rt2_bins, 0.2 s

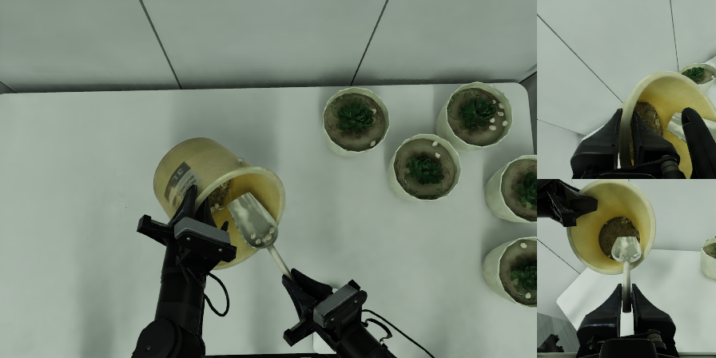R 298 -69 272, 71 58 -39, 46 -81 -36, 11. L 432 64 369, 90 -14 -42, -35 -81 -48, 11. Camera 327 -33 1146, 16 -1 -99, -8 -100 0

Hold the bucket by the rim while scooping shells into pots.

0 125 125 128 111 151 127 255 130 130 111 115 145 128 255
